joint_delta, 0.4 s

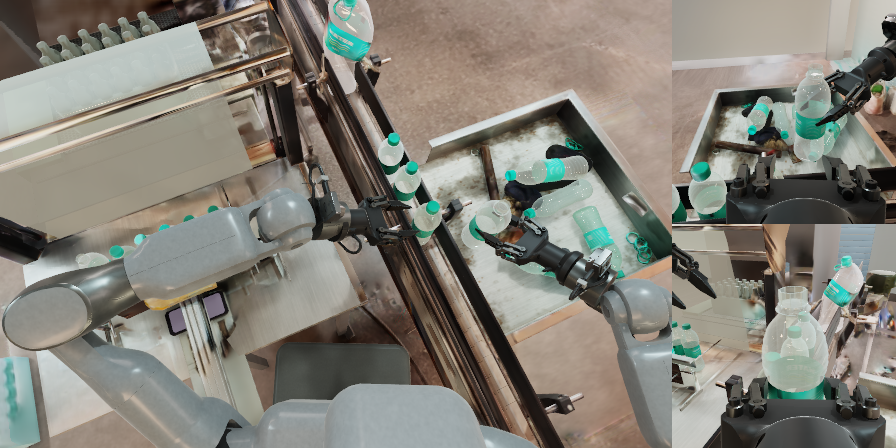R joints 10 -20 -36 115 83 -22 -40, 456 -300 390, 65 65 -40, 71 -71 0, 59. L joints 109 52 -94 -110 -112 22 12, 435 -120 450, 24 -84 -48, -96 -28 0, 55. Camera 116 27 1228, 37 1 -93, 2 -100 0

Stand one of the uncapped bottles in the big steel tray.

R476530453452499544585459 L581581521548502436414502
